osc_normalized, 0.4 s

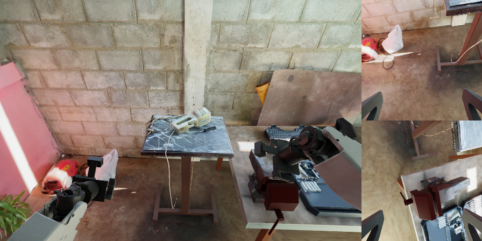R 582 -256 212, 41 14 -90, 90 -22 37, 90. L 560 366 139, 76 8 -64, -3 -99 -17, 89. Base. Camera 154 60 708, 82 1 -58, 1 -100 -1

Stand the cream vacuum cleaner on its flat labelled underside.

[0.000, 0.000, 0.000, 0.000, 0.000, 0.000, -0.97, 0.000, 0.000, 0.000, 0.000, 0.000, 0.000, -0.98, 0.123, 0.000, 0.000]
